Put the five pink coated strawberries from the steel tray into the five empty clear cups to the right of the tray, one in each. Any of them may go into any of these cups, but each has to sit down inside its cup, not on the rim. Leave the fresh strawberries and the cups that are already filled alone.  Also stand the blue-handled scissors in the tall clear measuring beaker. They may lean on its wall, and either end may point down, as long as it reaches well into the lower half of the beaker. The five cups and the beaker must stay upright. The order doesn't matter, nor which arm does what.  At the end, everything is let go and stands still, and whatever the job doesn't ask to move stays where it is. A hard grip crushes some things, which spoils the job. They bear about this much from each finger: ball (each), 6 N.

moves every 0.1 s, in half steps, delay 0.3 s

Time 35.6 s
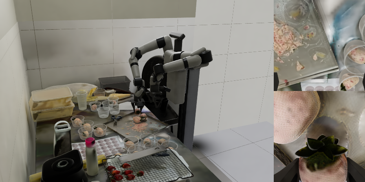C520 R500703693500600501402500482047e499597751 L526661623500600499534499406089e599579616

R439422536
R464450517
R486478504
R505496498
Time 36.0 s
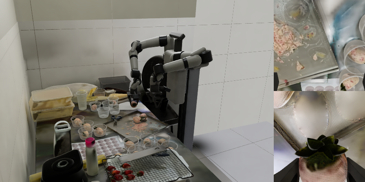C520 R491689700500600502401501483047e501586756 L526661623500600499534499406089e599579616

R507498498
R507498498
R505498498
hold
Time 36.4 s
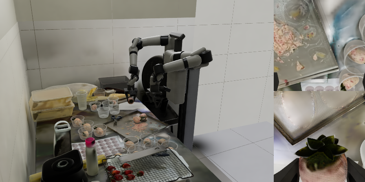C520 R488686700499600501401499484047e502582758 L526661623500600499534499406089e599579616

hold
hold
R487502500498502499500e501500504
R451510506496506501500e498504506
